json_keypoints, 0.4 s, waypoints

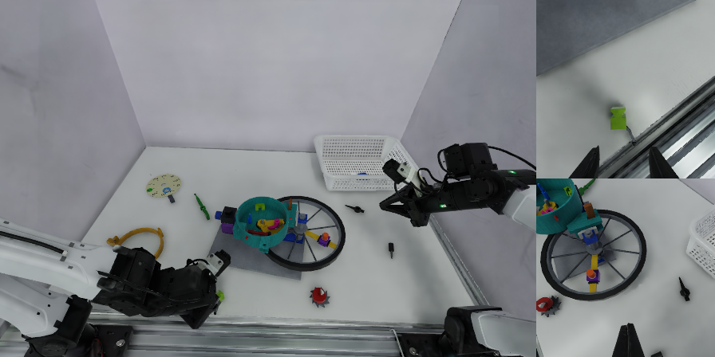R 256 -279 212, 42 62 -67, 83 -56 0, 0. L 83 136 67, 38 -32 -87, -61 -79 2, 34. Camera -174 11 666, 75 0 -66, 2 -100 2
{"right": {"points": [205.5, -353.0, 291.7, 247.4, -273.4, 211.6, 263.9, -284.6, 211.6]}, "left": {"points": [37.3, 174.0, 171.6, 66.7, 114.5, 68.0, 99.4, 157.1, 66.8]}}

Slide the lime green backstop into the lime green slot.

{"right": {"points": [205.1, -353.2, 292.1, 247.1, -273.8, 211.9, 263.6, -285.1, 211.8]}, "left": {"points": [40.7, 175.6, 170.1, 71.2, 117.8, 65.9, 103.9, 161.2, 65.6]}}
